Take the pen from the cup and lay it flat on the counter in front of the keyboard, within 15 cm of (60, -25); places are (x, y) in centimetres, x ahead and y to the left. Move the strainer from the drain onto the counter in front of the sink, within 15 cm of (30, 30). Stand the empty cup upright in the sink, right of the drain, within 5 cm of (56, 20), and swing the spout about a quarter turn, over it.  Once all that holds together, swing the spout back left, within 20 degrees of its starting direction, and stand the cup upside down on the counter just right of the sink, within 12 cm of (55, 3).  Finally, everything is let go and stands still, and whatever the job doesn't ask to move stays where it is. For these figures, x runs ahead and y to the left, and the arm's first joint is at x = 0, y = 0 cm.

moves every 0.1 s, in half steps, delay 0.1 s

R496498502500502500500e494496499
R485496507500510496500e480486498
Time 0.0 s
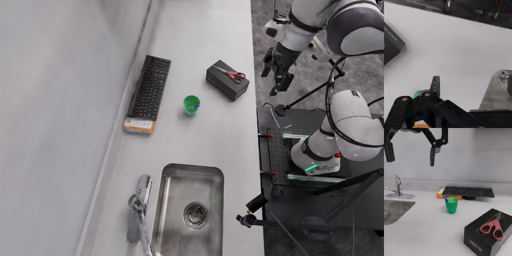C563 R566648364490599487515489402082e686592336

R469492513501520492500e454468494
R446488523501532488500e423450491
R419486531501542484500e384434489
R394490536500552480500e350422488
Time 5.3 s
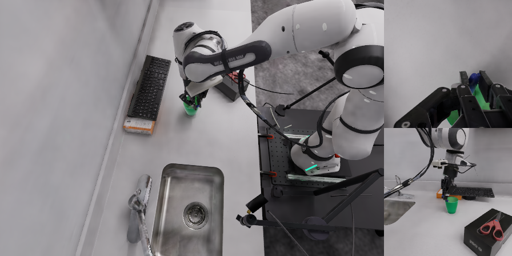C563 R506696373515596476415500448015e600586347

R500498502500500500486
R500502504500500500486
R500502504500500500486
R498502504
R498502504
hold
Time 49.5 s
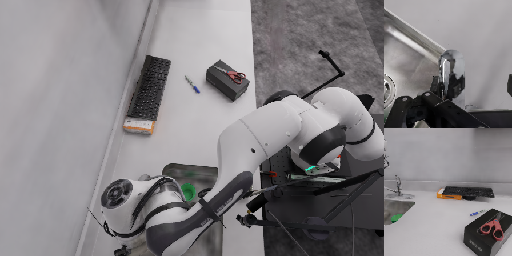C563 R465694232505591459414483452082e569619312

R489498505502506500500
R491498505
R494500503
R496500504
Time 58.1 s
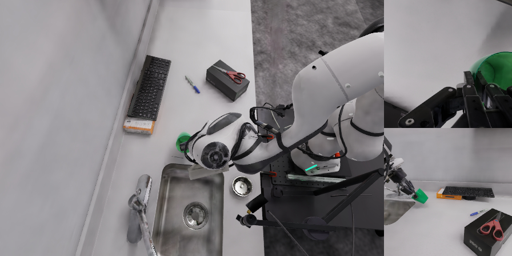C563 R502697335486585551403499474005e611581329

R501520572565510518495
R499522554561510518495
R495524538553508517495
R489522527547506516495
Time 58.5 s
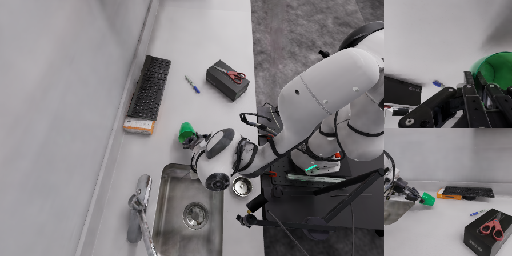C563 R504703345484565574402501478005e602584327

R484526523537504515495
R482528520529504515495
R482518518519504512495
R480506516513502509495
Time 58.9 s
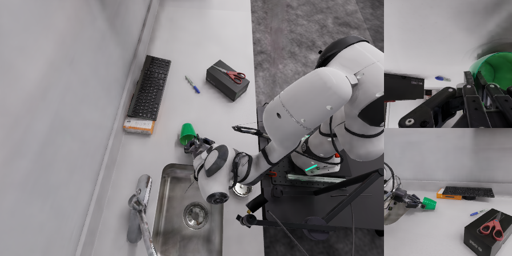C563 R505710346484553583402501480005e594590324

R485500515509502509495
R487498513507500509495
R489498513505500507495
R491498513505500507495
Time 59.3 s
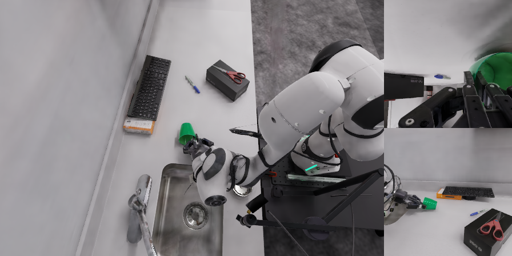C563 R504711346484550585402501481005e591591324

R491498513505500507495
R491498513505500507495
R491498509506500505495
R493496505
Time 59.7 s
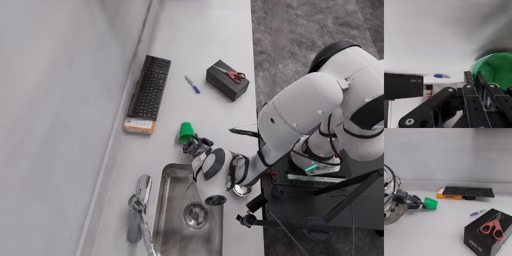C563 R503711347483549585402500480005e591592324

R496494502
R498494502
R500494500
R500494500
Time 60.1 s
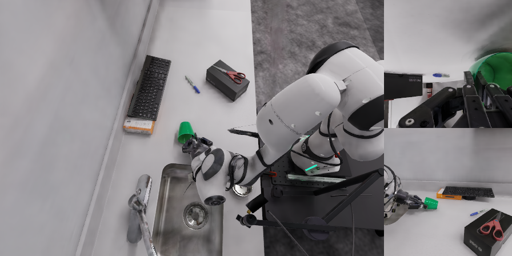C563 R502711348482548586402499481005e590592323

R500494500
R500494500
R500494500
R500494500
R500496500
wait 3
R502498500500500500528
R502498500500500500528
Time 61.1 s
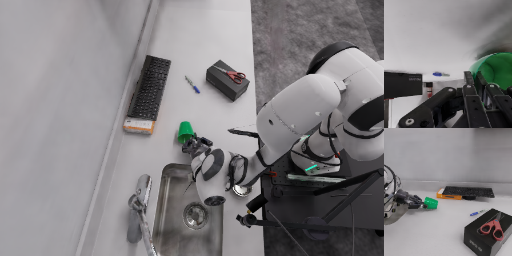C563 R502711348482547586402499481006e590592323

R506482476488500499526
R510466453478500498518
R509448443458500494510
R507438440443500491500
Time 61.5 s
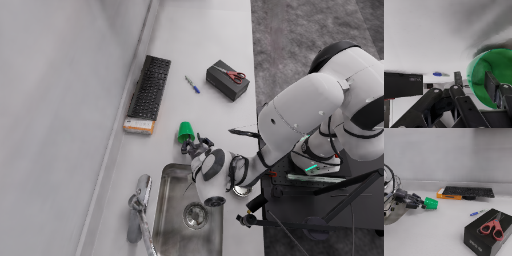C563 R502709345483550585402498481032e592591324

R495438469433498488500
R488444499429498487500
R482454518429498487540
R482462524429498489540
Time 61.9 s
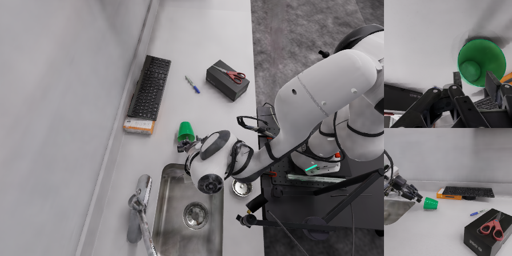C563 R500700340487574566401497484035e602584328

R480466520429496489540
R474466518428496491538
R470468517428496493530
R466472519430496496522
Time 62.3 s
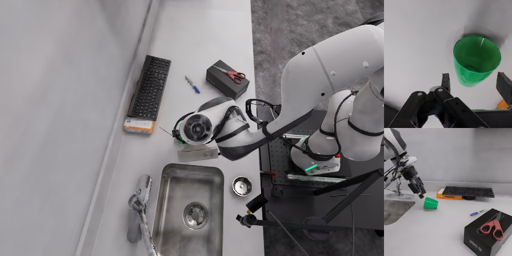C563 R498696344494593536401499486064e608582333

R468484523430498496514
R467496527430498496505
R473512532432498494500
R475526536432498492500
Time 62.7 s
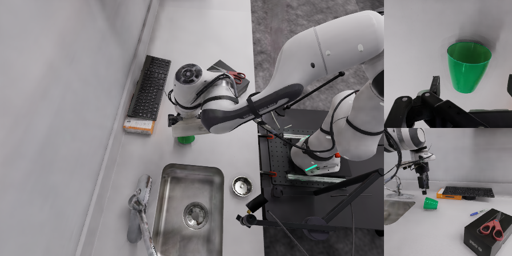C563 R495693347498600502401498487082e607582337

R477534536430500492500
R474538538430500492500
R474538540428500493500
R472536542428500493500
